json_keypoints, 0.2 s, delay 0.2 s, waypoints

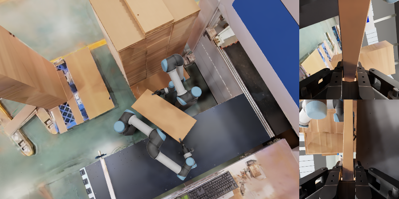R 396 80 84, -95 3 -32, 32 0 -95, 18. L -232 53 -127, -13 -99 -5, -32 0 95, 17. Camera 196 -194 1941, -18 8 -98, 42 91 0
{"right": {"points": [509.7, 76.3, 122.0, 389.9, 80.2, 102.1, 401.8, 80.4, 66.4]}, "left": {"points": [-216.6, 171.7, -121.3, -238.0, 52.7, -109.3, -226.2, 52.9, -144.8]}}

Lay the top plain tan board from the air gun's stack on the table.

{"right": {"points": [509.9, 80.6, 118.4, 392.9, 84.5, 90.1, 399.3, 84.6, 70.7]}, "left": {"points": [-212.7, 175.3, -127.7, -231.4, 56.4, -123.8, -225.2, 56.5, -142.9]}}
